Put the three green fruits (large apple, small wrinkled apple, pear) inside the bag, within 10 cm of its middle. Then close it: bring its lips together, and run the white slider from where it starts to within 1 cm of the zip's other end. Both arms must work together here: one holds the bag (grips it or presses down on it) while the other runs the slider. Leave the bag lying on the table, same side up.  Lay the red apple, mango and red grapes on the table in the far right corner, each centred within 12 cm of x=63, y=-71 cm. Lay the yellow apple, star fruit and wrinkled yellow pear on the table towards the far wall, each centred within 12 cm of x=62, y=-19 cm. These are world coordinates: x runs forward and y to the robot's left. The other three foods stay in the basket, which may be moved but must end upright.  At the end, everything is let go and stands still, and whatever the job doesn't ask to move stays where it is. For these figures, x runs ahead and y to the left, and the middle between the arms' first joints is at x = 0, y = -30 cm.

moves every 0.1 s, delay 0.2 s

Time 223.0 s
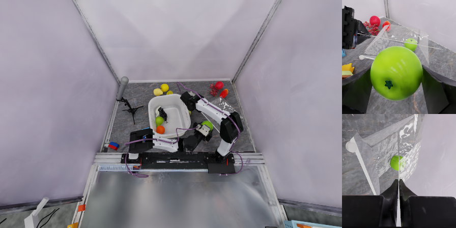C560 R560693379557562554556423531001 L556685337568497573574501432074

L536537515494507507490
L537541520494506507490
L536543522494505507490
L532539521495505506490
L531534524496503505490
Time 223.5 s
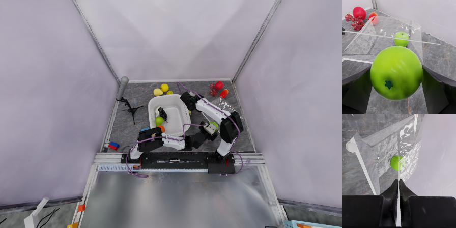C560 R560693379557562554556423531001 L567695340573505568568501426074

L530529526497502504490
L523521522498501503490
L521520522499500503490
L518521520499500503490
L517517519
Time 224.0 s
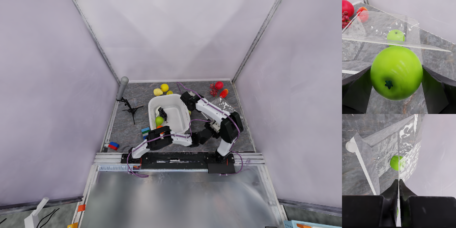C560 R560693379557562554556423531001 L578704346576509565565501424074

L514520519499499503490
L511518519499499503490
L511516519
L509516518
L507515518
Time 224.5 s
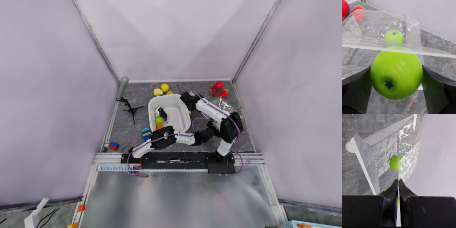C560 R560693379557562554555423531001 L584707349576510564564501423074

L507514517
L507514517
L507514517
L506513516
L504511515
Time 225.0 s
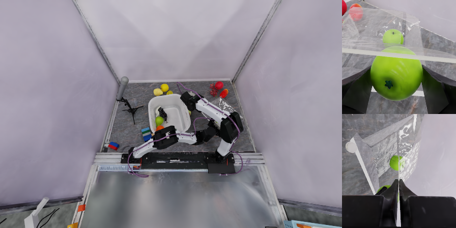C560 R560693379557562554555423531001 L587710351576510564564501423074

L503510513
L502509512
L502509512
L501509511
L500507508
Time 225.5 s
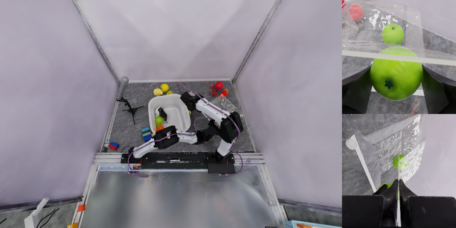C560 R561693379557562554555422531001 L588711353576510564565501424074

L499505504
L499502501
L500501498
L500500497
L500500498
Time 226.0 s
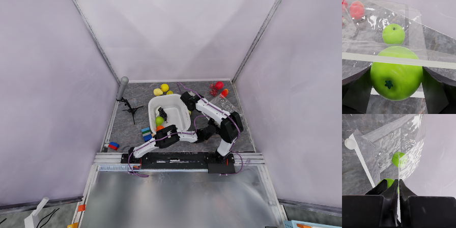C560 R560693379557562554556422530001 L588713356575512565565502424074

L500499498
L500499498
L501499498
L500499498
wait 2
L500499501500499499514
L500498501500499499511
L500498501500500499511
hold
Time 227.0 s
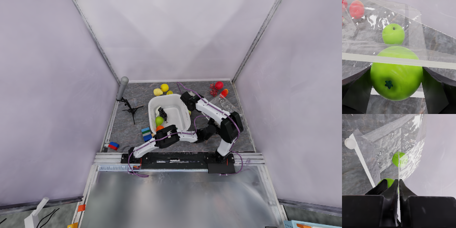C560 R560693378557563554556423531001 L588713356575512565565502424078

R501498501 L494492496
R502498501 L489486490
R502498501 L482479485
R502497500 L476470483
R502497500 L475455478
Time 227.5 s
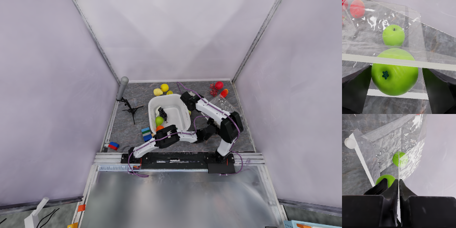C560 R560694378556564553557424531001 L586715355575513565565502424083

R502497500 L474446475501500496500
R502497500 L471443472501499496500
R502497500 L467447472501499497500
R502497500 L474464480
R502498500 L482480489
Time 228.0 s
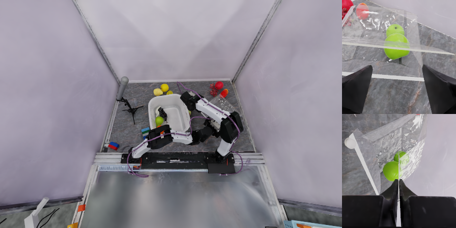C560 R560694379556564554557424531001 L578703348576512564564502424083

R501498500 L489495496
L491506498499498503500
L491506498499499503500
L492505497499499503500
L493503497
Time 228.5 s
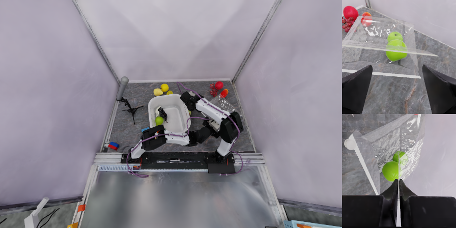C560 R560693379556562554556423530001 L574695345576509565565500424083

L496496498
L498491498
L500490498
L500494498
hold
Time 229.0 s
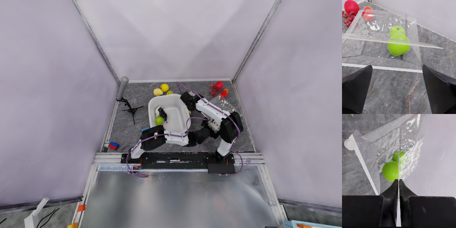C560 R560693379557562554556423530001 L572697344575512565565502424083

L501503500
L500504500
L501503500
L500503500
L501503501
L501502500
L501502500
L501502500
L501502500
L501502501
L501502500
L501502501
L501502501
L489498492
L478494483
L474492480
L469473482501501496500
